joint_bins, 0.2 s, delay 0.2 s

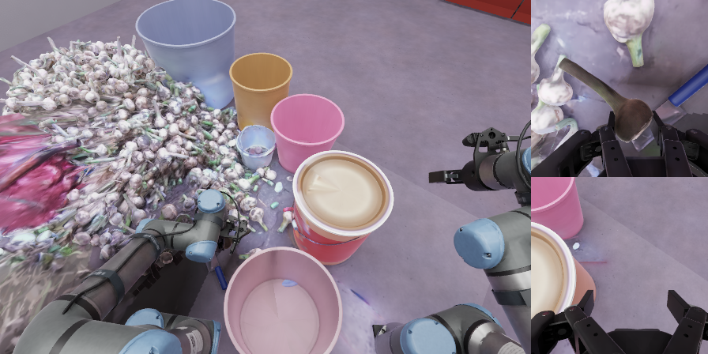R joints -72 -54 -111 -76 82 14, 375 -440 436, 50 0 -87, 2 -100 1, 87. L joints -96 -80 -139 -51 90 100, 316 215 81, 0 0 -100, -96 30 0, 43. Camera -84 38 1083, 57 3 -82, 4 -100 -1

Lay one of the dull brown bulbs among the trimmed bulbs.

128 128 128 128 128 128 254 128 121 125 137 128 128 9
